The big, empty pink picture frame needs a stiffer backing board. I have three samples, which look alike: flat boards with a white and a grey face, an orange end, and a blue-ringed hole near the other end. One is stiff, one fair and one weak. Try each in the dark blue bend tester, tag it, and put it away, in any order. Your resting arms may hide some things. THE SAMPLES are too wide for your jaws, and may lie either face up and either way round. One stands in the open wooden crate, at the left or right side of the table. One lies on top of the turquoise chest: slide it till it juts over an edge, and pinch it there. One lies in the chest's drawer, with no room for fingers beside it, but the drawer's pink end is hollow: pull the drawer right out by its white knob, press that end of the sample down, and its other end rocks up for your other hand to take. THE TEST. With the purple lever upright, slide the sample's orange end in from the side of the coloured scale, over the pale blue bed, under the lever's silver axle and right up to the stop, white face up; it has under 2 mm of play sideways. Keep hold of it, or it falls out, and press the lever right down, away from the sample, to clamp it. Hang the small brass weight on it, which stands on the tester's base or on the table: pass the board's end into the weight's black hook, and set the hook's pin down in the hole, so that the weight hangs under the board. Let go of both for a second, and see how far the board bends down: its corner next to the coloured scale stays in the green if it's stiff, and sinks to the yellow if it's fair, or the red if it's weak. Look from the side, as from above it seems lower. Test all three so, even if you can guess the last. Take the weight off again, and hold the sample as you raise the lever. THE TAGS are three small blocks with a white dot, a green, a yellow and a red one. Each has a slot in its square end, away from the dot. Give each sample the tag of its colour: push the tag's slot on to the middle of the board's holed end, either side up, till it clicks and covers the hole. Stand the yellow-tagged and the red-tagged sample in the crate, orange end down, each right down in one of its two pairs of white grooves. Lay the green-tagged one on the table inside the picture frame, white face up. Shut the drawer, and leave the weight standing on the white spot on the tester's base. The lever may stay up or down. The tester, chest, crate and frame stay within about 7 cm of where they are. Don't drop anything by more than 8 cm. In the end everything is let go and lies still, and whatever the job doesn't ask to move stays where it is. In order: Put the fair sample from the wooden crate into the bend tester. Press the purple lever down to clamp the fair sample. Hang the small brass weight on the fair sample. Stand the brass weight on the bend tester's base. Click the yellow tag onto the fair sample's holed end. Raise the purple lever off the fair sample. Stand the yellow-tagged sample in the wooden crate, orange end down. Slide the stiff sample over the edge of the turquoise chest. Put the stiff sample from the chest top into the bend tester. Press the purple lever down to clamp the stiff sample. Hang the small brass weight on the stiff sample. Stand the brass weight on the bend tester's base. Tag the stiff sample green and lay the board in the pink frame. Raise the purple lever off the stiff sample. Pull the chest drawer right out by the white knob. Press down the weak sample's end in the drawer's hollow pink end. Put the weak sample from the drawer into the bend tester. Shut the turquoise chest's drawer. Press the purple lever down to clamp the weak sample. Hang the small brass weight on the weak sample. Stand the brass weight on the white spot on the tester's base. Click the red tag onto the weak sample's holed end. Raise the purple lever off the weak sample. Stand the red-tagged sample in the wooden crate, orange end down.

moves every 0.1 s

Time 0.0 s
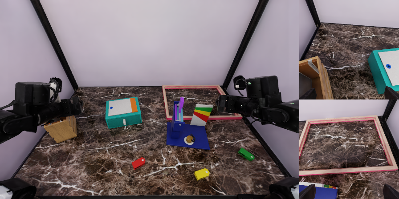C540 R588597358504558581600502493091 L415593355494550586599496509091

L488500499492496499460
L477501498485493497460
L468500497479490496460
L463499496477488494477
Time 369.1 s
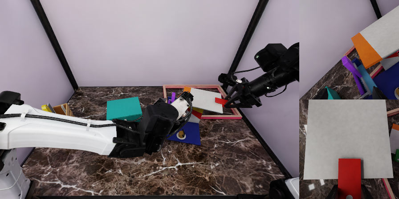C540 R575584343450583524538496593027 L522581340537516592571558461059

R494467495497516497490 L494479484518502522500
R487472500498517498490 L498478485518502522500
R482477503499519498490 L500479485518502522500
R477485507499520498490 L502479486518501522500
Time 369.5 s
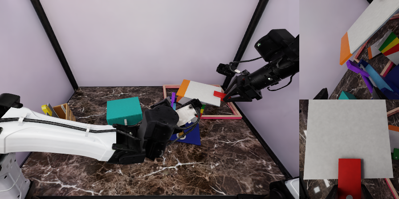C540 R569576341453584526547499588027 L523577336537510592555578470059

R474488511500520498490 L505480487518501522500
R472491516502520499490 L507482488517500523500
R471492521503521499490 L511485490517500523500
R471493523504521499490 L514487491516499524500
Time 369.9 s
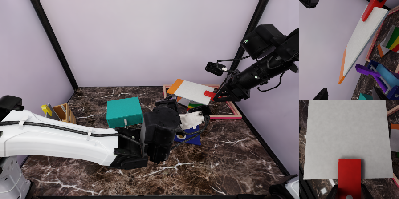C540 R559574339457586528556501583027 L525573334537503593536592483059

R471492525504521500490 L515489491516499525500
R473491525505521500490 L515490491515499524500
R476490524505520501490 L514490491514499522500
R480490523506518501490 L511492492511499518500
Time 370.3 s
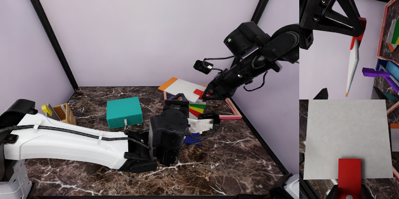C540 R551574341461587531566502575027 L529571332536499593514599496059

R488491521506514500490 L509494498509499514500
R494492520507511500490 L507495502506500510500
R498492519507509500490 L507497505505500507500
R498493517507507500490 L507498504504501506500
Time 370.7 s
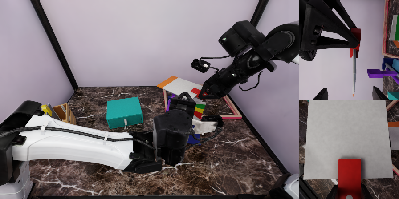C540 R549573342463587534570502571027 L532570332536497593503600502059

R497493517507506500490 L506499506503500504500
R497493516507505500490 L505501508502500503500
R497493515507504500490 L505500509
R498495511505503500490 L505501507
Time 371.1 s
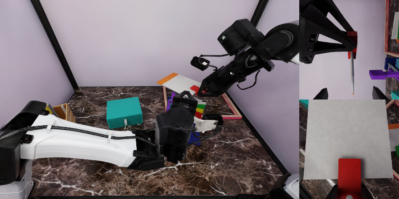C540 R549572345465585539573499568027 L532569335534497594499600503059

R499497507503502500490 L505501504
R500498503 L505502502
L505502500
L504501500
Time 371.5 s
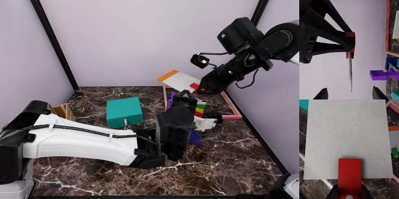C540 R548571346466584541574497567027 L532569335534497594499600504059

R500501498 L504501500
R500501498 L504501500
R500501498 L504501500
R500501498 L503501500
R500501498 L502501499
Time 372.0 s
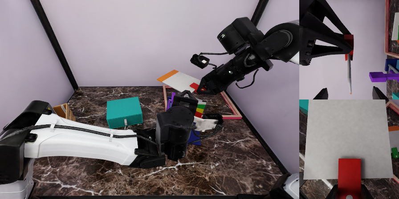C540 R548571346466584541574497567027 L533570336535497594499600504059

R500501498
R500501498
R500501498
R500501498
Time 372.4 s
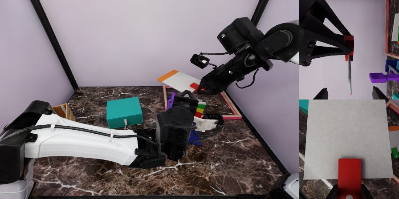C540 R548571346466584541574497567027 L533570335536497593499600504059

R500501498
R500501498
R500501498
hold
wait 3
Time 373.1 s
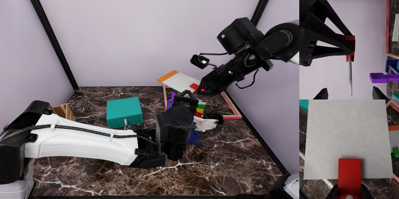C540 R548572346465585541574498567027 L533570335536496593499600504059

hold
L502501506499500500487
L504500513500500500487
L506500518500500500491
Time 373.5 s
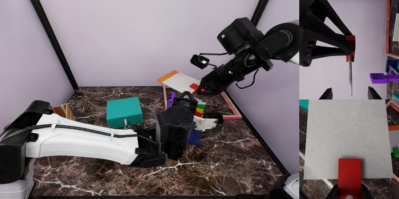C540 R548572346465585541574498567027 L534570337535496593500600504046

L508500519
L508500516
L507499509
L507499507
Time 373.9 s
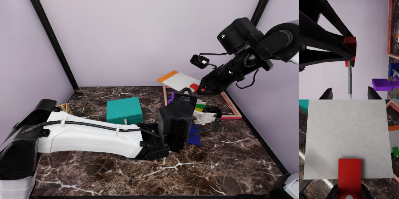C540 R548572346465585541574498567027 L535570341534496594500600504046

L506500508
L506500510
L506501511
L506501510
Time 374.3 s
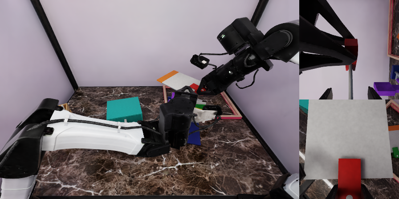C540 R548572346465585541574498567027 L536570344535496594500600504046

L505501506
L504501503
L503500502
L503500502
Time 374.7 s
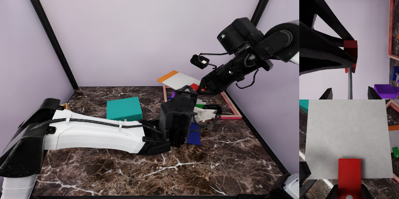C540 R548572346465585541574498567027 L536570345535496594500600504046

L503500501
L502500502
L501501501
hold
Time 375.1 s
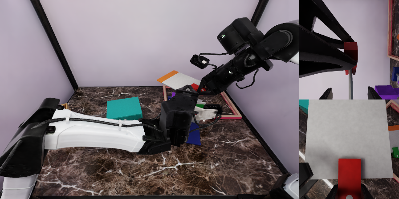C540 R548572346465585541574498567027 L537570345536497593499600504046

hold
hold
hold
hold
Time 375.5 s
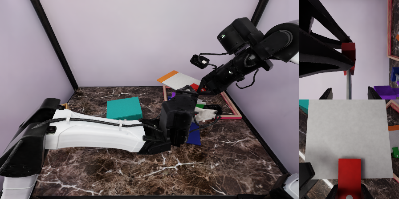C540 R548572346465585541574498567027 L537570345536497593499600504046

hold
L500499500500500499460
L500499500500500499460
L500499500500500500468
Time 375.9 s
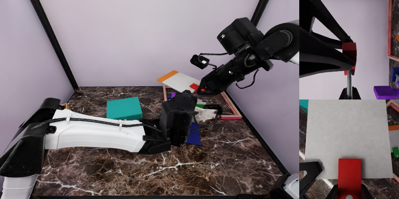C540 R548572346465585541574498567027 L537570345536497593499600504005

L500499500500500500495
hold
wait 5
R500500500500500500518
R500500500500500500518
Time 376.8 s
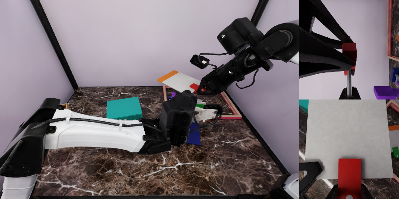C540 R548572346465585541574498567035 L537570345536497593499600503005

R500500500500500500518
hold
L500498500
L500498500
L500498500
R506490495 L500498500
R512479490 L500498500
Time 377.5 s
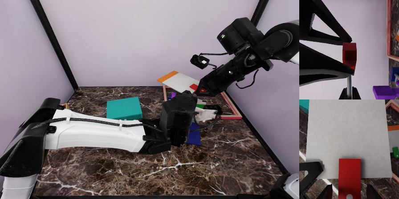C540 R549571346465585541574498567045 L537570345536497593498600503005

R517467484 L500498500
R520457479 L500498500
R519466480 L500498500
R517483484497500498500 L486498507497497495496
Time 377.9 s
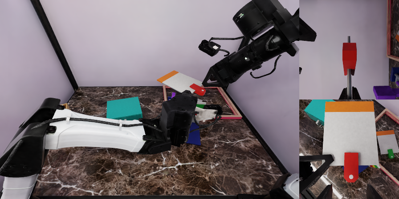C540 R551559342462582544574498568045 L537570345536497593499600503005

R513499489496500496500 L473499514495494491496
R510506493495500496500 L462500520492492488496
R508504496497500497500 L450498520491490486496
R507502498 L443489516490489483496
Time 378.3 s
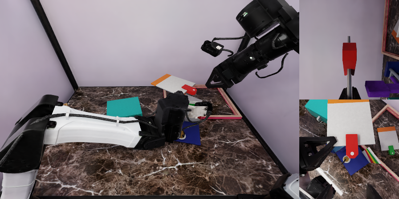C540 R552559340464584541573498568045 L530575351530502595505600497005

R506501499 L444482510491489481496
R505500500 L443482506491489480496
R503500500 L443488506491488481496
L444496506491488484496
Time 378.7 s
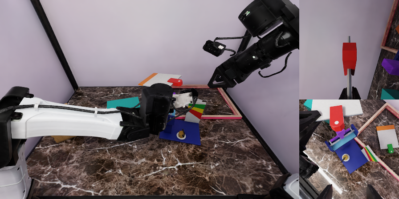C540 R554559339465584541573498568045 L516570354523504597524597490005

R500502501 L442499506491488484496
R500502501 L441500505491487484496
R499502502 L442499503492487484496
R499502502 L441497502492487483496
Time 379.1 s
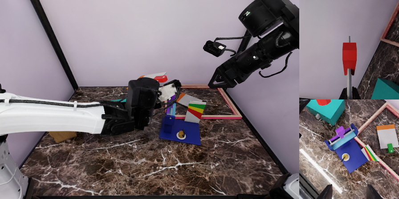C540 R554559339465585540573498568045 L502569357515509598539591485005

R499501501 L440499502493486483496
L442501501493487485496
L441502501493486485496
L441504500493486485496
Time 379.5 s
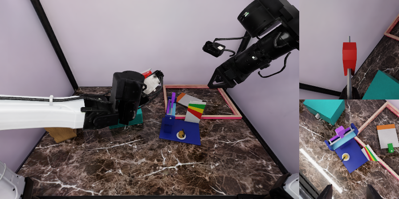C540 R554559339465585540573498568045 L488567359507514599555582485005

L444505498493487486496
L443506497493486486496
L442506497493486485496
L446508496493487486496
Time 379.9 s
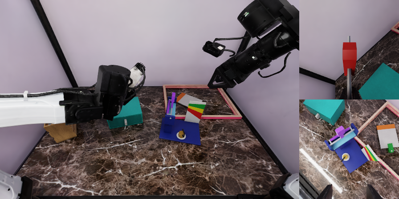C540 R554559339465585540573498568045 L474566361498519598569572488005

L445508496493487486496
L445509495493487486496
L449510494494488487496
L446511493494487487496
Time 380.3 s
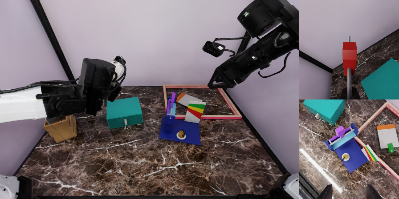C540 R554559339465585540573498568045 L460565362490524597580559494005

L446511492494487487496
L449511492494487488496
L448511491494487487496
L448512491494486487496
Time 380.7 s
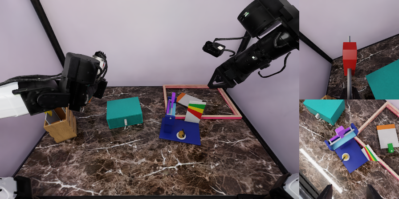C540 R554559339465585540573498568045 L446565362483529594589547502005

L451513490494487488496
L449513490495487488496
L449513489495487488496
L451513489495487489496
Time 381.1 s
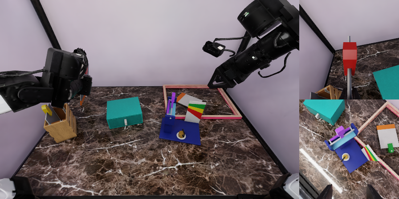C540 R554559339465585540573498568045 L431565361475534591593533513005

L451512488495487488496
L451513487495487487496
L454513487495487488496
L453512486496487488496
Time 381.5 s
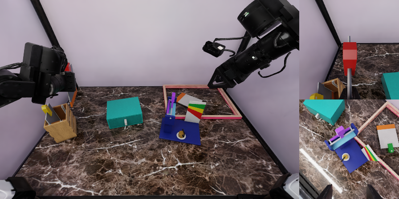C540 R554559339465585540573498568045 L417564360468539587595520525005

L454512485496487488496
L464512487496490490496
L466513485496491491496
L470513485496492492496
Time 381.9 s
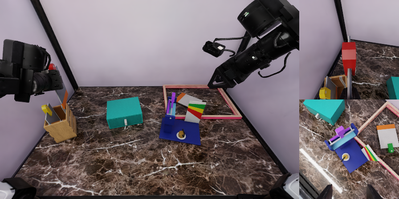C540 R554559339465585540573498568045 L405564358464543583593510536005

L477513486496494494496
L477514486496494495496
L480515486496495495496
L480515487496495496496
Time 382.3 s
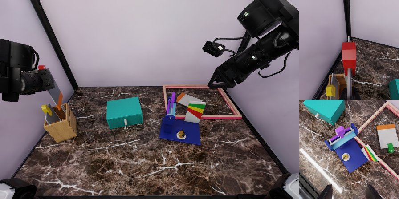C540 R554559339465585540573498568045 L398565356462546580591504541005

L484519489497496497496
L492522492497497498496
L496523494498498499496
L497519496
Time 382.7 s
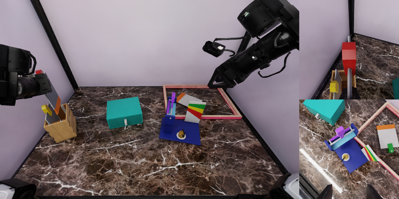C540 R554559340465585540573498568045 L396569354462549578590503542005

L497515497
L497512497
L497512498
L496510498
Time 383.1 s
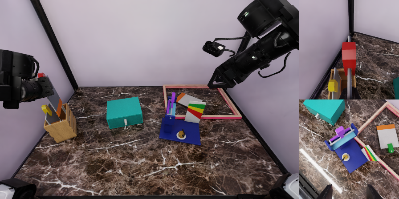C540 R554559340465585540573498568045 L396572355462549578591503542005

L496508497
L496505497
L496505496
L496505496
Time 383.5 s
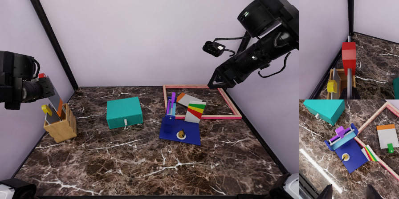C540 R554559340465585540573498568045 L396573355462549579591503542005

L496506496
L496505496
L497502498
L497500499
